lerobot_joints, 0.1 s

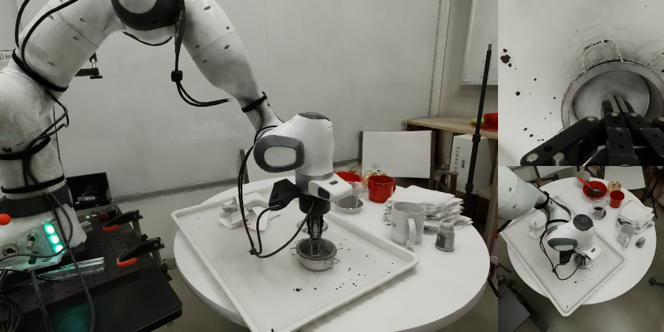R joints -19 48 -10 -106 17 154 4, 541 -300 39, 0 1 -100, 70 72 1, 1. Camera 47 -792 485, 51 81 -29, 83 -56 -7
{"j1.pos": -18.8, "j2.pos": 47.9, "j3.pos": -9.7, "j4.pos": -106.4, "j5.pos": 16.7, "j6.pos": 153.6, "j7.pos": 4.5, "grip.pos": 2}

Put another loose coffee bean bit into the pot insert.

{"j1.pos": -18.4, "j2.pos": 48.1, "j3.pos": -10.2, "j4.pos": -105.8, "j5.pos": 17.1, "j6.pos": 152.7, "j7.pos": 5.8, "grip.pos": 0}
